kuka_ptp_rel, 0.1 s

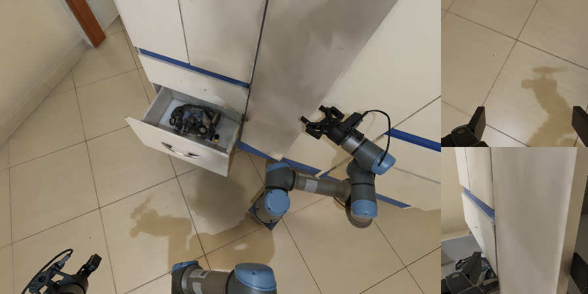R joints -59 5 -123 -73 50 6, 140 -578 587, 98 -16 -14, -16 -99 0, 88. L joints -45 -53 -111 -84 71 40, 372 371 475, 49 2 -87, 2 -100 -1, 88. Camera 81 4 1301, 27 -30 -91, -74 -67 0

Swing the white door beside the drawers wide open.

R: PTP_REL {A1 -1.79, A2 -0.64, A3 -0.72, A4 1.61, A5 1.66, A6 -0.39}
